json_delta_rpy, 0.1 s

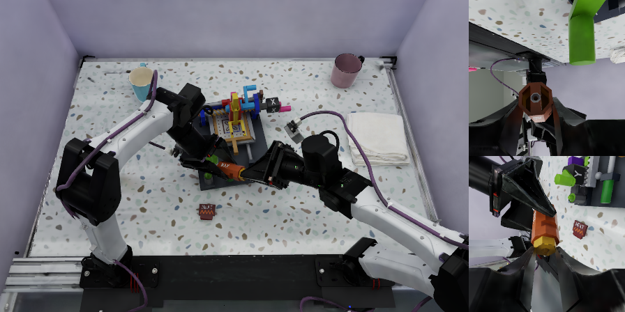R 201 -27 187, 45 80 -40, 13 -50 -86, 29. L 224 26 161, -31 -57 -77, 87 -49 1, 36. Camera -168 10 949, 48 0 -88, -1 -100 0

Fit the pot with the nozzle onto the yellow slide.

{"right": {"position": {"x": 0.1, "y": 0.4, "z": -0.2}, "rotation": {"roll": 0.2, "pitch": 0.5, "yaw": -0.3}, "grip": 0.79}, "left": {"position": {"x": 1.0, "y": -1.5, "z": 0.0}, "rotation": {"roll": -0.3, "pitch": -0.6, "yaw": -0.2}, "grip": 0.00}}
